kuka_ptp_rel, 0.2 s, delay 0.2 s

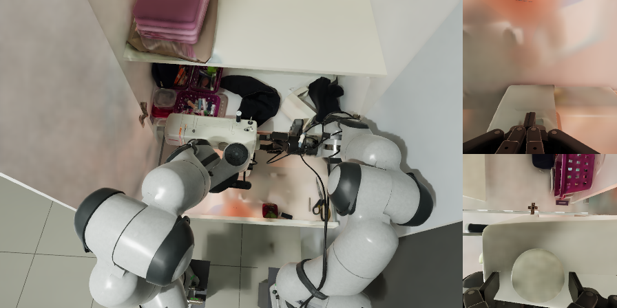R joints -17 29 7 -121 78 86 -62, 519 -41 208, -1 100 0, 3 0 -100, 84. L joints -52 -2 30 -153 25 166 135, 441 33 115, 28 -1 -96, 2 100 -1, 0. Camera 7 35 1168, 42 2 -91, 9 -100 2

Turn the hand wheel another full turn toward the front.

R: PTP_REL {A1 -0.22, A2 -0.32, A3 -0.30, A4 -0.57, A5 -0.39, A6 -0.38, A7 -0.35}
R: GRIP(89.6)
L: PTP_REL {A1 0.10, A2 -3.24, A3 -0.47, A4 -0.61, A5 1.30, A6 -2.75, A7 -1.03}
L: GRIP(0.3)
